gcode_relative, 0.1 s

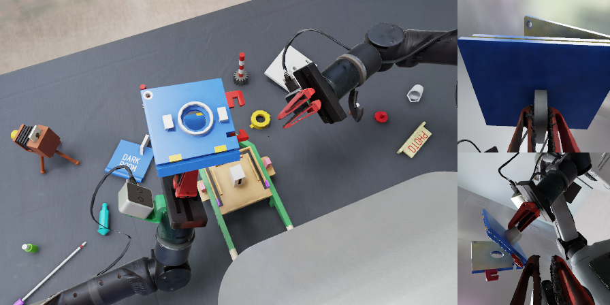R 373 -118 327, -28 96 -3, -84 -26 -48, 7. L 348 54 375, 40 -42 81, -88 6 47, 10. Camera 169 79 783, 37 -16 -91, -40 -92 0

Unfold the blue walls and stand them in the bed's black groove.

T1 G91 G1 X15.9 Y-19.4 Z5.9 A-5.6 B-5.6 C-1.5 S0.0
T2 G91 G1 X15.4 Y-11.6 Z-2.2 A-2.4 B6.6 C-5.2 S0.0
